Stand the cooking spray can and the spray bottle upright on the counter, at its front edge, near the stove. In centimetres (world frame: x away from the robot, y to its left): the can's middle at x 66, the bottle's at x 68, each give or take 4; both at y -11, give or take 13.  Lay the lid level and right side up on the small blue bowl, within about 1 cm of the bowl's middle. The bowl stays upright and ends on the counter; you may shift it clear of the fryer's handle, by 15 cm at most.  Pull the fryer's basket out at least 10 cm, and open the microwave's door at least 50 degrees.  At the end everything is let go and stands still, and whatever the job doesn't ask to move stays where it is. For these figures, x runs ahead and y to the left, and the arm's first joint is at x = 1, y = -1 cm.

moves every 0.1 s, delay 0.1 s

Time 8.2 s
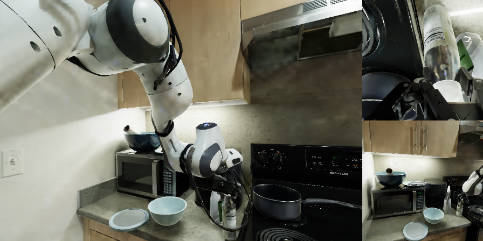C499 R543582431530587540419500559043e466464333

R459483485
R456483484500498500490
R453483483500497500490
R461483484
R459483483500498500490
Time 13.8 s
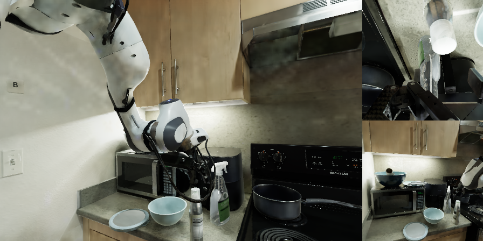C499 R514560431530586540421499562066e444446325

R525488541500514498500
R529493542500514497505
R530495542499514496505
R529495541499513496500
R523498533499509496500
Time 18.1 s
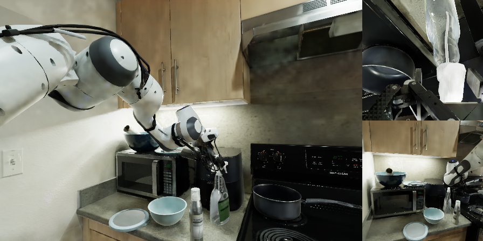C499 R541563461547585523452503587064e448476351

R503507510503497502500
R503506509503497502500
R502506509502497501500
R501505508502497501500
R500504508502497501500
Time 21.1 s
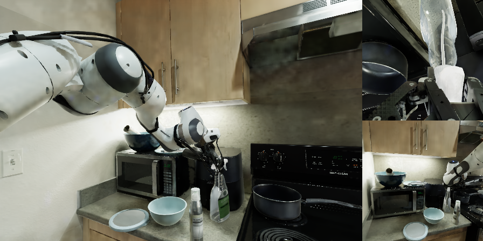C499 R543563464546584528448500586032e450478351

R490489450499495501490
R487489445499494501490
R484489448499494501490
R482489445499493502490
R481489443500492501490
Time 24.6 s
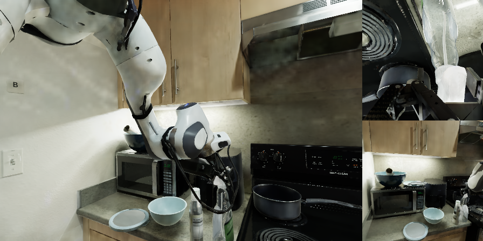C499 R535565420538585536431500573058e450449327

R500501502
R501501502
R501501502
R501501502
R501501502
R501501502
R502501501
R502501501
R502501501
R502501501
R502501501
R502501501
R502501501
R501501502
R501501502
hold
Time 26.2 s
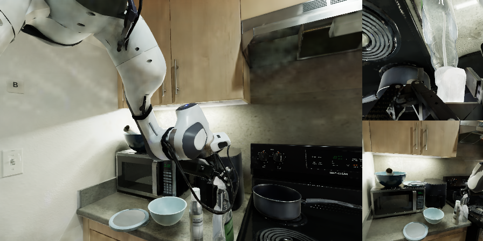C499 R535565420539585536431500573058e450449327

hold
hold
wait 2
R498480498
R497460496
R490442501
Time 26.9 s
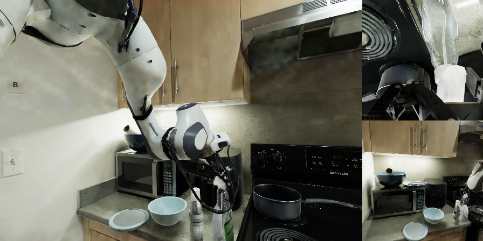C499 R536564421539584537432500573058e449449327

R482432504
R474445514498500503500
R470462522497500503500
R472480526497500503500
R475495530497500502500
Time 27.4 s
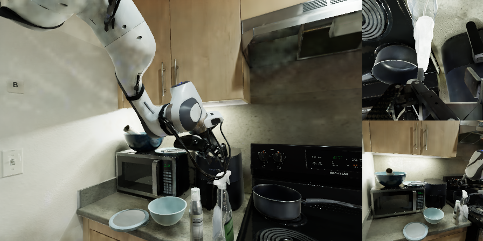C499 R531545429539583539431499573058e443444322

R479503533497500501500
R483507535496500500500
R488513538496499500500
R492516540496498500500
R495518540497497500500
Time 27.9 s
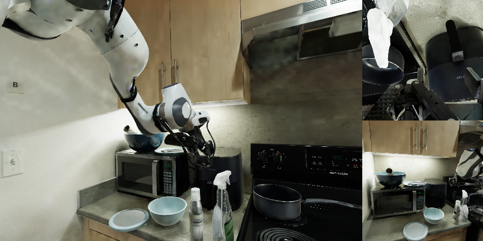C499 R522544441538584539430498572058e441446327

R500524540497495501500
R503529540498493501500
R506531538498492502500
R513534535498490501500
R517535533498489501500
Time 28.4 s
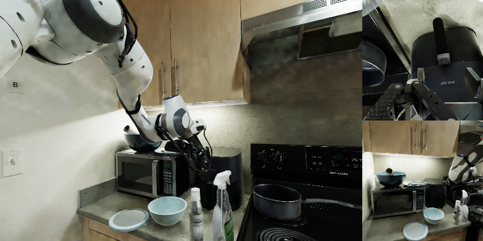C499 R520553457536584541425500567058e445457338

R518535532498488501500
R519535532499487501500
R519536532500487502500
R519534531500488502500
R519535531500489502500
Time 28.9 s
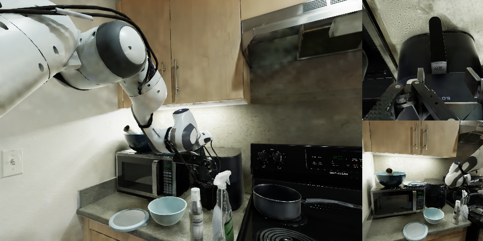C499 R525567466530585544417501556058e454470345

R518534531500490501500
R515529528500491502500
R512526525500494502500
R511522521500496502500
R510518518500497502500
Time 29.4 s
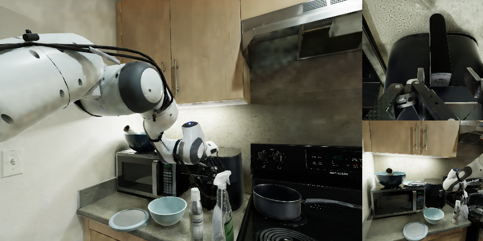C499 R530580475527584546413501548058e461486350

R507512514500497502500
R506510512500498502500
R506508510499498502500
R506507508499498502500
R505506507499498502500
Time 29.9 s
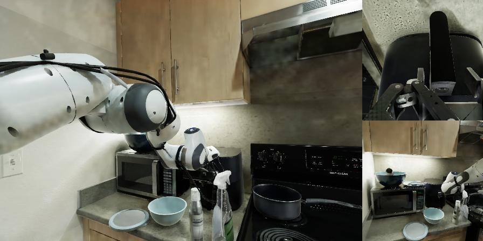C499 R532585479527584547412501548058e462495352

R505505506499498502500
R504505505499498502500
R504505505499498502500
R504504504499498502500
R503503504499498502500
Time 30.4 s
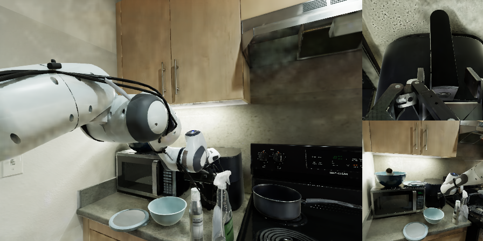C499 R533588481527584547412501548058e463500353

R503501502499498502500
R502499501499498502500
R502498500499498503500
R501498500499498503500
R501498500499498503460
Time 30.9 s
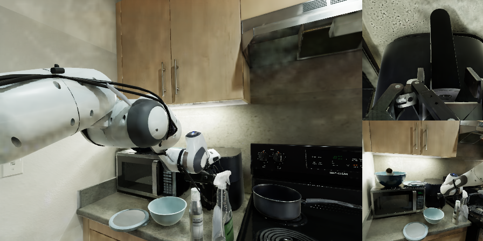C499 R533589481527584547412501548058e463503353

R502498500499498502460
R502499499500499501460
R501500500500500501460
R499501500500500500464
R499501500500500500466
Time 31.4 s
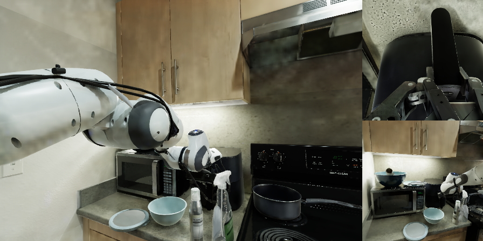C499 R534588481524585547411500546035e464503353

R499501500500500500466
R499501500500500500466
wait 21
R493502488496500502490
R488503477492499504490
R482503465488499506490
R477504454484499508490
R473504446481498509490
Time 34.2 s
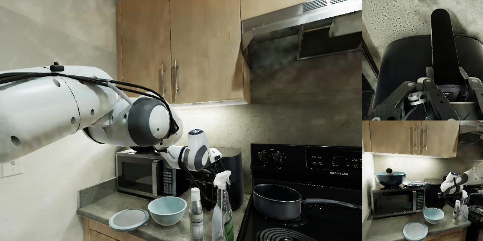C499 R533588480523586545411500546035e464501352

R472504444481498510490
R475503450484499508490
R477503453486499507490
R479502457488499506490
R481502459489499506490
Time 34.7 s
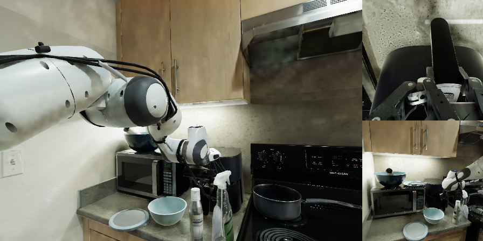C499 R528589469517593533411500545035e463491351

R482502462490499505490
R485502467491499504490
R486502470492499504490
R487501471492499504490
R487501471493499504490
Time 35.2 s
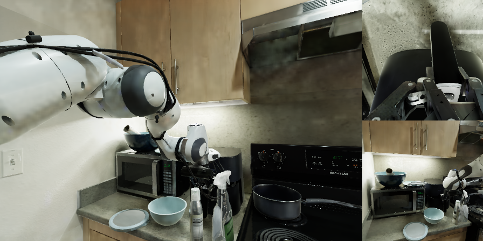C499 R525589464514595528411500545035e462486349

R487501470493499504490
R487501470493499503490
R488501473494500503490
R489501475494500503490
R491501478495500503490
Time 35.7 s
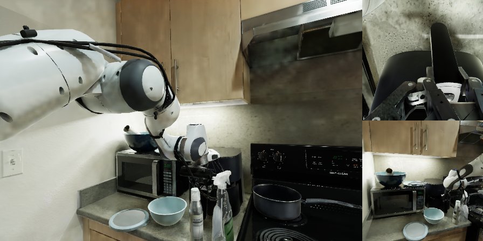C499 R523589461513596526411500545035e462483348

R492501479495500503490
R492501480495500503490
R492501480495500503490
R492501481495500502490
R492501481495500502490
R490500477495500502490
R489500474495500502490
R488500472495500502490
R488500472496500502490
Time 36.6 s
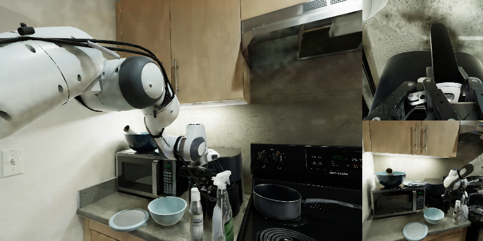C499 R522589460512596525411500545035e462482348

R488500473496500502490
R489499473497500502490
R489499474497500502490
R491499476497500501490
R492499479
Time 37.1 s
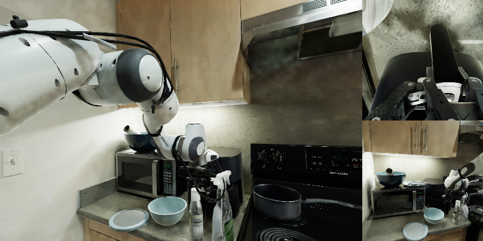C499 R521589456512597523411500545035e461479347

R493499481
R494499483
R494499484
R494499484
R494499484
R495499484
R495499484498500501522
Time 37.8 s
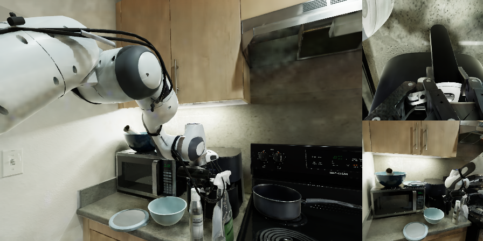C499 R520589455511597523411500545035e461478346

R495499484498500501522
R495499484498500501522
R497495487499500501514
R501490491500500500505
R503488494
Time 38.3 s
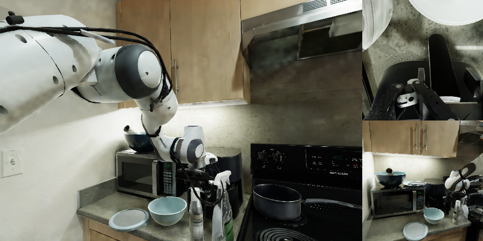C499 R518592453510597521410499545057e461477346

R503491496
R501496498
hold
R500504502
R501504503
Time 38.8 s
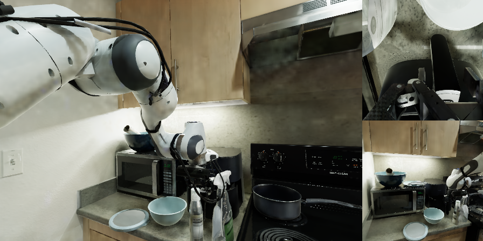C499 R518588451510597521411499545056e460473344

R502503503
R503482503
R503462503
R496443503
R487432501
R473440498
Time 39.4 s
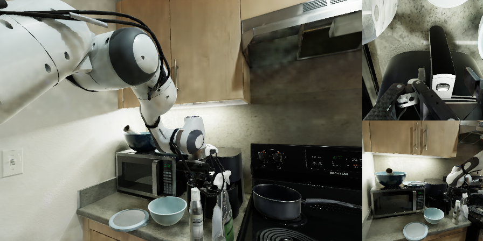C499 R519580453511596524410499544056e459470343

R462454495497500501500
R458470493496501501500
R467484491496502500500
R473489491496503500500
R478491490496503500500
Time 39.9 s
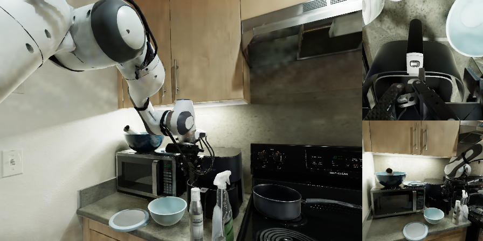C499 R507564455510596525409498542056e453461338

R482490491496503500500
R484490492496503500500
R486490492497503499500
R487491492497503499500
R489492492497503499500
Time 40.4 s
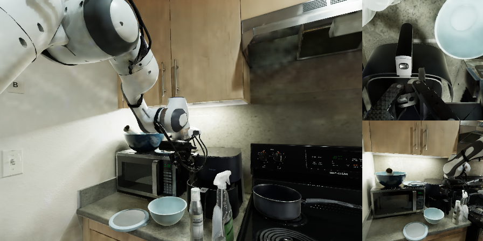C499 R501562455509597524409498542056e450458337

R490492493497503500500
R491492494497503500500
R492492494497503499500
R494494494497503499500
R496495493497503500500
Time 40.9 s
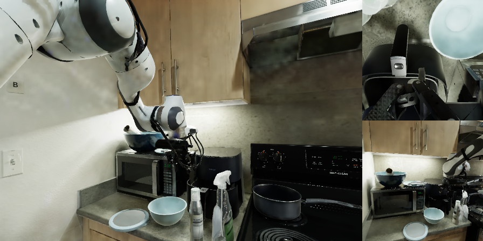C499 R497560455510596524409498542056e449456336

R498496493497503500500
R499497493497503500500
R499497493497503500500
R499497493497503500500
R500497494497502499500
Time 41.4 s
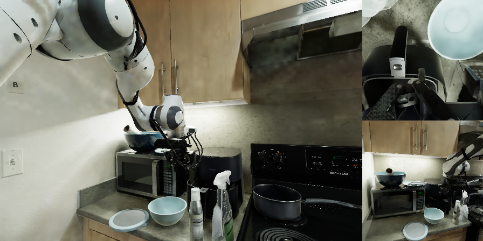C499 R496560454509597524410498543056e448456336

R500497496
R500498498
hold
hold
hold
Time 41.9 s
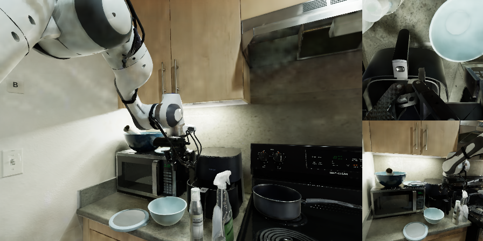C499 R496559453511597521410500545056e447455336

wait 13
R499503500e501501501
R495508498498499500500e500502503
R488517494494498499500e499504505
R480528490491496498500e497507508
R473537486487495496500e496509511
R468546481484494495500e494512514
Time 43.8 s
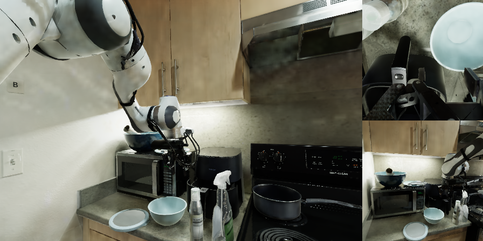C499 R493563450512598515409505541056e447456337

R465551476482493493500e493514516
R464554471480492491500e492516517
R465555466479490488500e490517518
R467555462479489485500e489519519
R470552460479488483500e487520519
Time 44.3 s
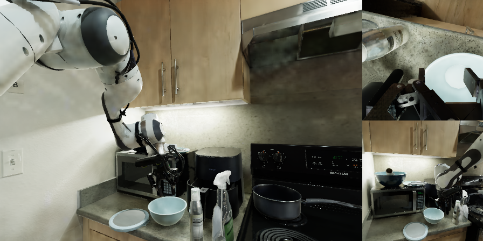C499 R480583439524597492407525526056e443461342

R474549460479487480500e485522520
R478544463481486477500e483523520
R481538468483484475500e481525520
R483533474487482473500e480526520
R483527481490480471500e479526519
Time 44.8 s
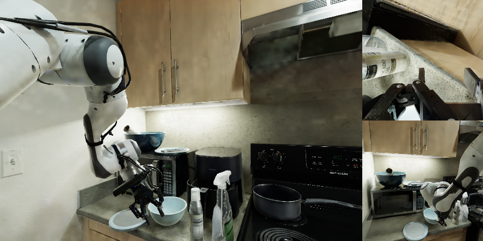C499 R471600424555580475417556497056e437468349

R483522490494478471500e477527518
R479518499498476471500e476528516
R475514507501475473500e475528515
R469512514505473474500e475528514
R462510520508472477500e475528512
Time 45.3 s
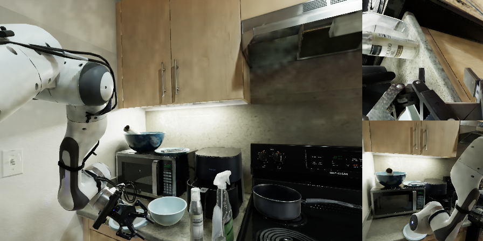C499 R464606422586550495451582471056e427478356

R454509524511471480500e475527510
R446508525513470483500e476527509
R440507525515471487500e477526507
R435507522516471490500e478525506
R433508519516472493500e479523504
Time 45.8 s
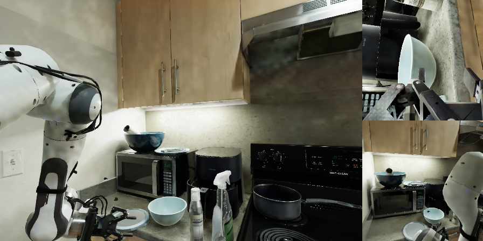C499 R445607433590523538487595472056e418487359

R433508514515474496500e481522503
R435508509514476499500e483520502
R440508505512479501500e485518502
R447507502510482502500e488515501
R456506499508485502500e490513501
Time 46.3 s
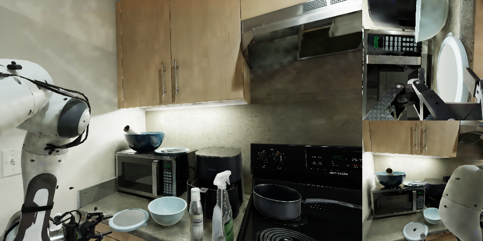C499 R420608440571508570499599490056e410494360

R466506497506489502500e493511501
R478506496504493502500e496508501
R489507495502497502500e499506501
R496506495
R499506495
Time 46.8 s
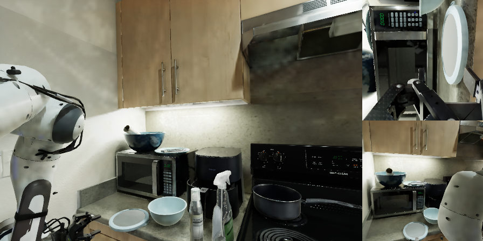C499 R409608441561503579499600497056e407496360

R500506495
R500506495
R500507495
R501506495
R501505496
R502503497
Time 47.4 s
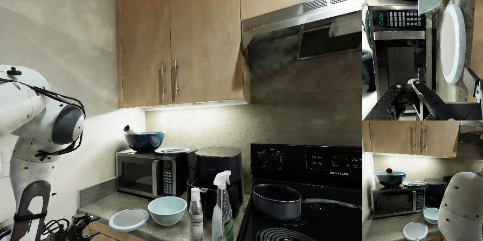C499 R408609441561503579498600497056e407497360

R502501499
R503500500
R502500500
hold
hold
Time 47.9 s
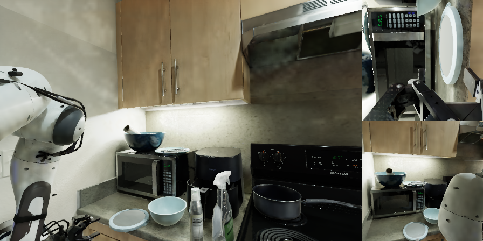C499 R409609440562504579498600497056e407498360

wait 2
R506511506501500499494
R511520510501500498494
R511521512
R512522517502499498495
R511520519502499499495
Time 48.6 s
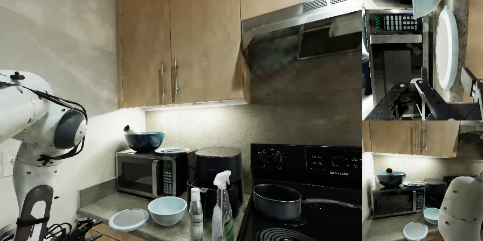C499 R411613441562503578499600497049e408500361

R510518520
R509515521
R507512520501499500500
R506510519
R504509518
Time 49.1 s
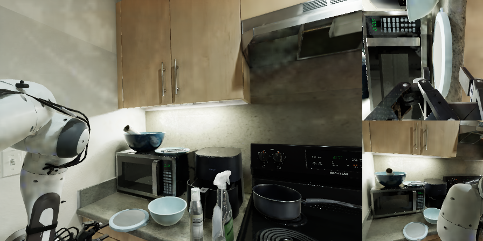C499 R416616445563500578500600500044e409506362

R502508515
R502508514
R502508514
R502508514
R501507514
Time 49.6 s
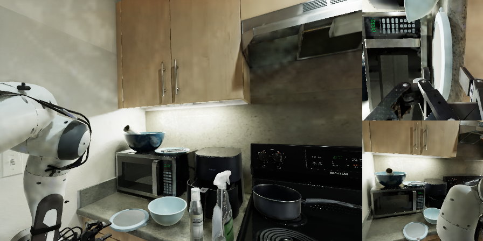C499 R417617447563500577500600501044e410508362

R500507512
R499506511
R498506510499497500500
R498506509498497500500
R498506509
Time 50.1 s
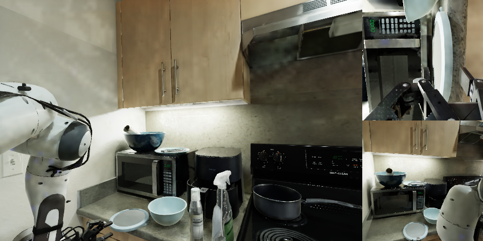C499 R418617448563499578500600501044e410508362

R499506509
R499505507499498499460
R499503505499499499460
R498502503500500499460
R497501501500500499469
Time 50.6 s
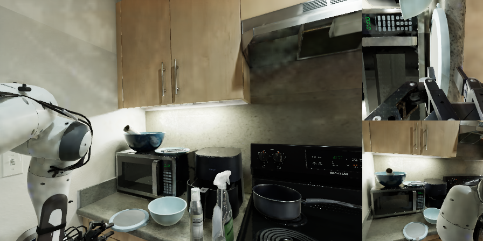C499 R418619450562501579499600500027e410509362

R497500500500500499478
R497499500500500499487
R499498499500500500488
R500498499500500500489
R501498499500500500489
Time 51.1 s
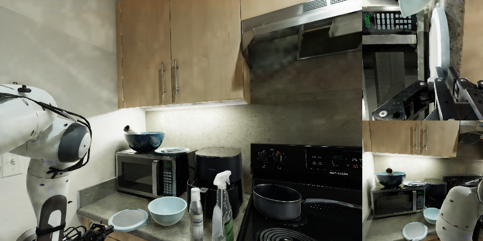C499 R417619451561501579500600499011e410509362

R501498499
R501498499
R501498499
R501498499
R501498499
R501498499
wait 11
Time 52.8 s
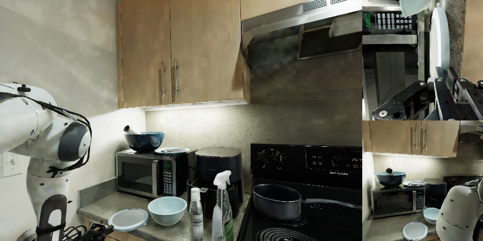C499 R418619451561501579500600499011e410509362

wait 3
R500495500
R500489500
R491482501
R482478502
R477471501
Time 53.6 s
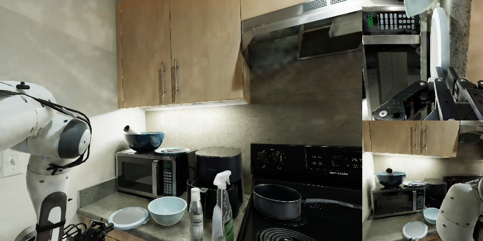C499 R417616451561500579500600500011e410506362

R475467501
R483460499
R491455499
R500451498
R506450497
